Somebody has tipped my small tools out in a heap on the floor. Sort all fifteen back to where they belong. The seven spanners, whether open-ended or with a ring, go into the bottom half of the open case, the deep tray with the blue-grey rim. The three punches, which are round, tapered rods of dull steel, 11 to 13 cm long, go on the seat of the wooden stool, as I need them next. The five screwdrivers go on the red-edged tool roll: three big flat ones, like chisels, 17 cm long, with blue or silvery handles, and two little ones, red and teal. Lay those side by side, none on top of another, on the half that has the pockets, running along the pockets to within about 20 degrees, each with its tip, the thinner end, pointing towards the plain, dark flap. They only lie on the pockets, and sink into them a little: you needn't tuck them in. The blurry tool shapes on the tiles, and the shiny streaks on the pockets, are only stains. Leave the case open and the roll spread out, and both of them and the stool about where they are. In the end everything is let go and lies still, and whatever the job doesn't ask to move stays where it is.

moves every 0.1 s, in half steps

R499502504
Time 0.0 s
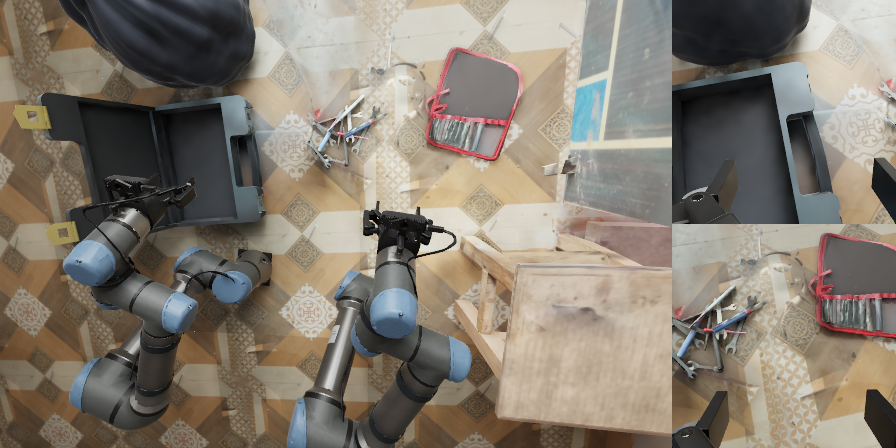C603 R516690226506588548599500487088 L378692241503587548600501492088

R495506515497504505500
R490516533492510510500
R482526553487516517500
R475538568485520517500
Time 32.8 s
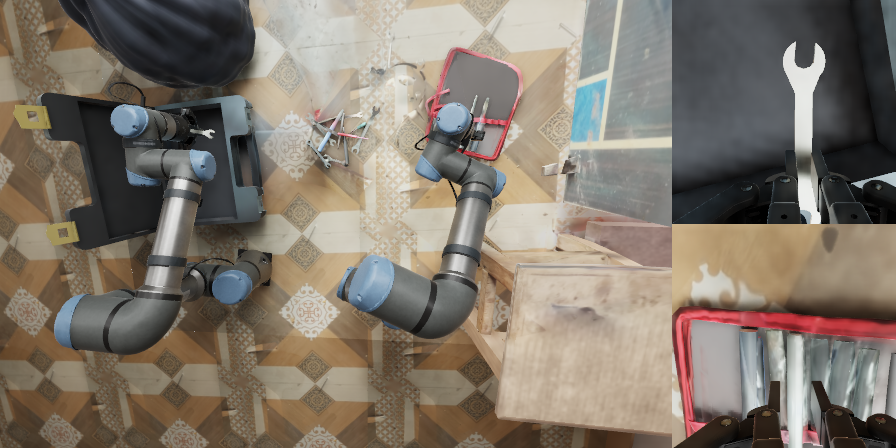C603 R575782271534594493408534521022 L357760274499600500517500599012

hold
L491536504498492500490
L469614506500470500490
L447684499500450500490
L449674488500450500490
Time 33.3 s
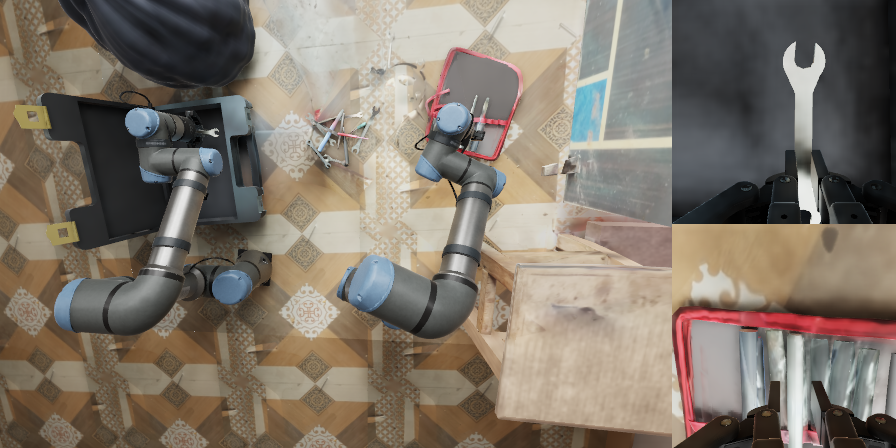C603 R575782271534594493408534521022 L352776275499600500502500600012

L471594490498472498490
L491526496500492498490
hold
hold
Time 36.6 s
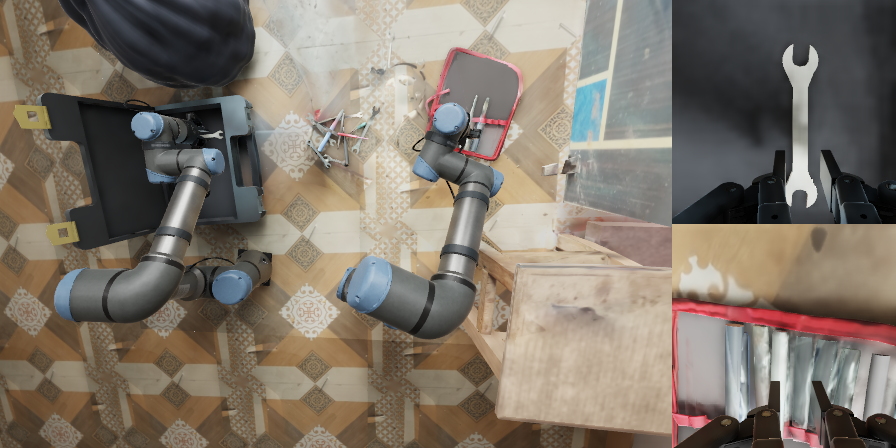C603 R570783272532595495406532512022 L349786273500600500490500600026

R404502520498452513500
R386502523499442515500
R369502521501434516500
R355502517501426516500
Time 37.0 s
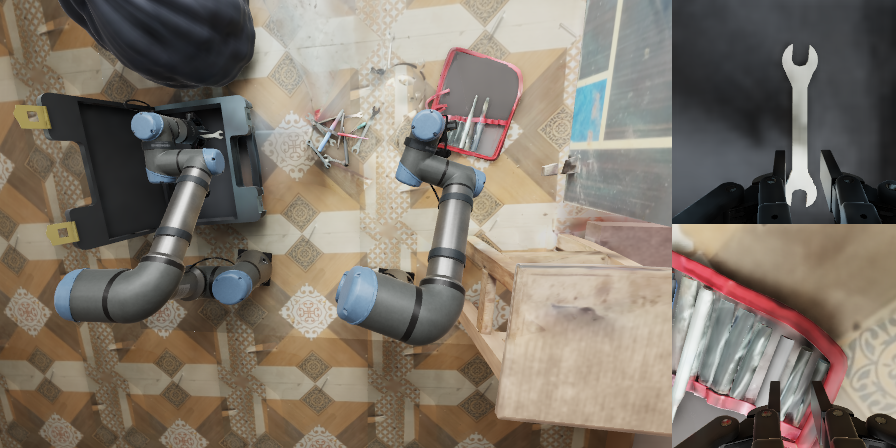C603 R549783276523597505405523477022 L349786273500600500490500600026

R345498511501422516500
R340496506503420514500
R340494498507418513500
R341492492509418513500
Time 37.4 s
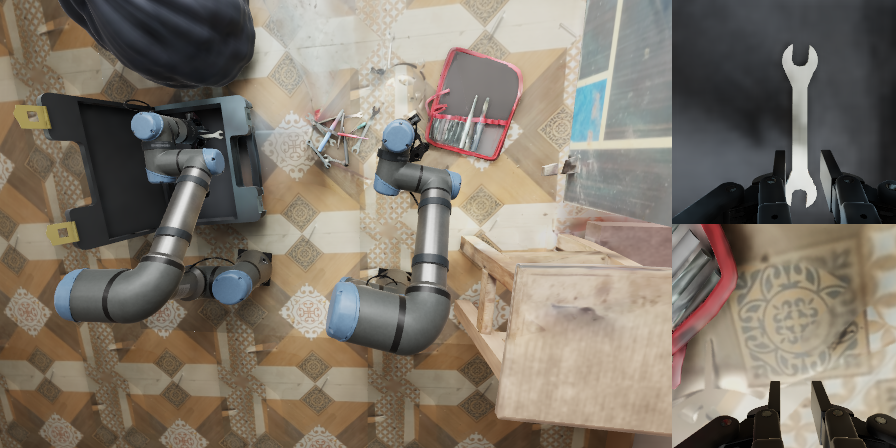C603 R524783277511598514422517439022 L349786273500600500490500600026

R348490484509420513500
R357490478508426511500
R372490475510434508500
R388488474509442506500
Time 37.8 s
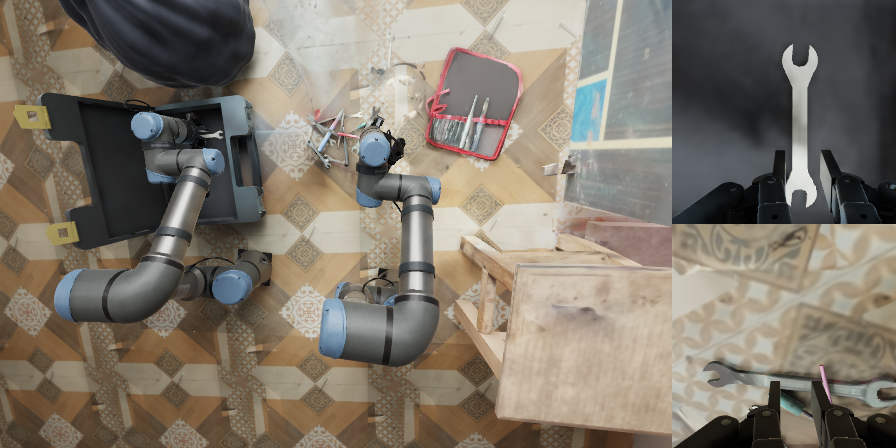C603 R496781273494597522462518409022 L349786273500600500490500600026

R409490476509452504500
R431492481507464503500
R459496488505478503500
R483498495500490502500
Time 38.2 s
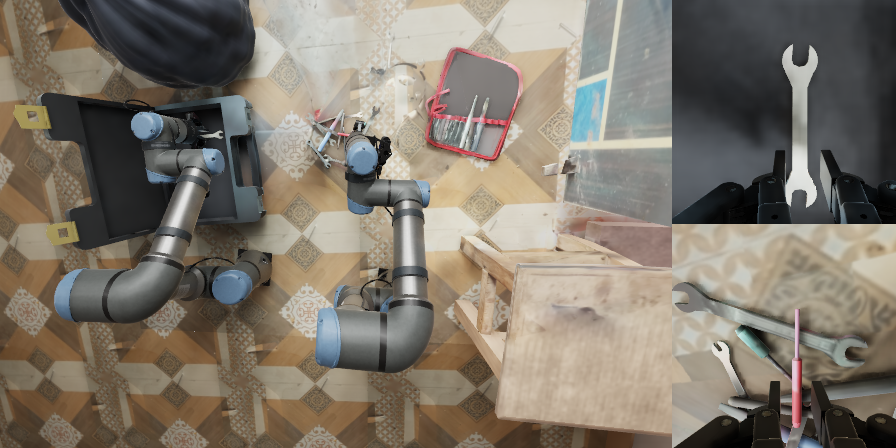C603 R484779270487596523480521404022 L349786273500600500490500600026

R497500496
hold
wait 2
R500512502
R499524504
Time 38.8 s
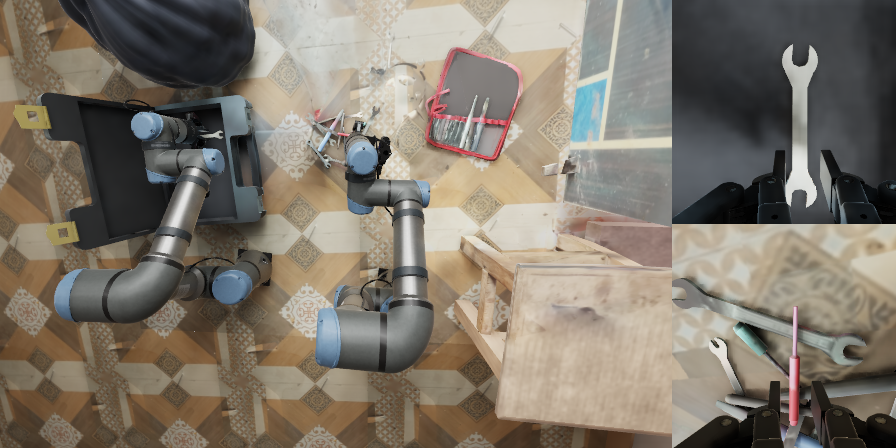C603 R484779270486596523481520404022 L349786273500600500490500600026

R499534506
R497536505
R496534503
R496532503
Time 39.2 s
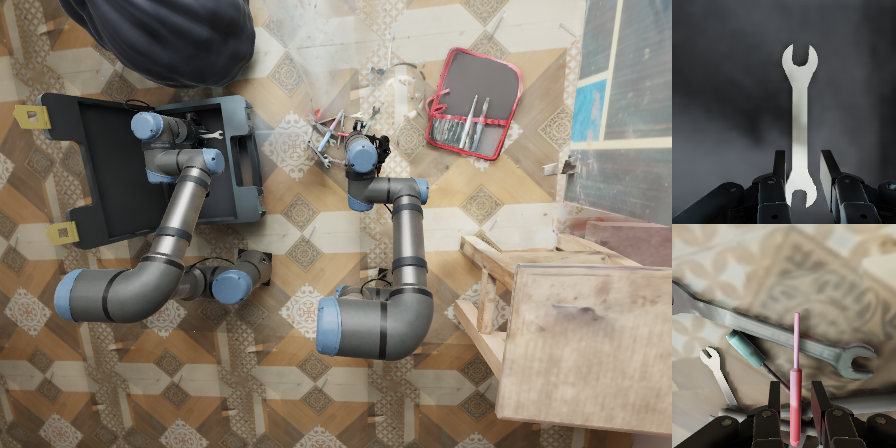C603 R484786271486596523481520404022 L349786273500600500490500600026

R497530505
R495528505
R495526505
R497518505
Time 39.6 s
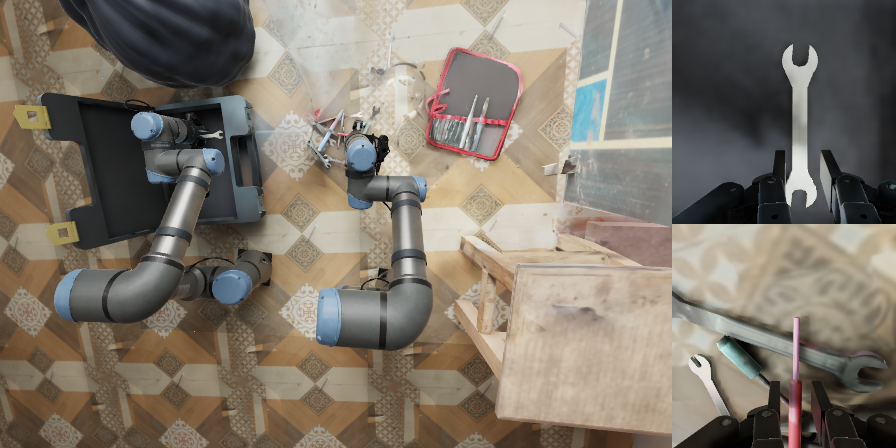C603 R483790272486596523481520404022 L349786273500600500490500600026

R499510504500500500478
R498504502500500500478
R498500500500500500478
R500502500500500500492
